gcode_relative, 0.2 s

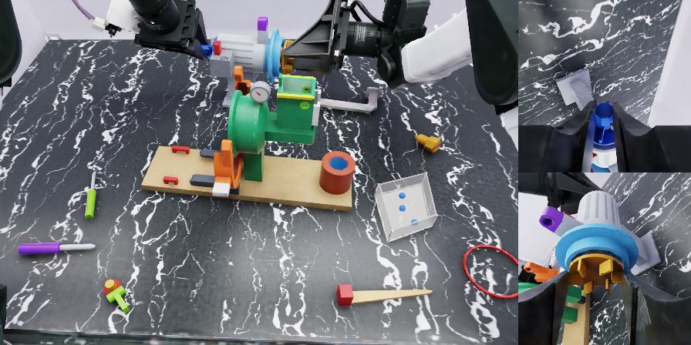R 517 -24 110, 14 99 0, 64 -9 -76, 57. L 532 149 108, 51 -6 -86, 85 -12 51, 18. Camera -104 -8 483, 67 5 -74, 6 -100 -2

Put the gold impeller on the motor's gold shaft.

T1 G91 G1 X0.9 Y0.1 Z-1.0 A0.8 B8.3 C0.0 S16.5
T2 G91 G1 X0.0 Y0.0 Z0.0 A0.0 B0.0 C0.0 S0.0
